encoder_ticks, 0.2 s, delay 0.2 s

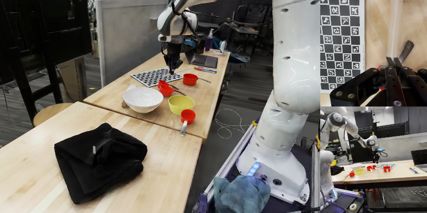R joints 2 22 -28 -113 12 134 -109, 559 -254 90, 1 -4 -100, -97 22 -2, 6. Camera 35 587 469, 48 -70 -53, -79 -61 8
2073,2302,1733,761,2181,3573,806,6

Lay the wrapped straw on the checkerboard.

2026,2437,1776,973,2232,3472,804,0
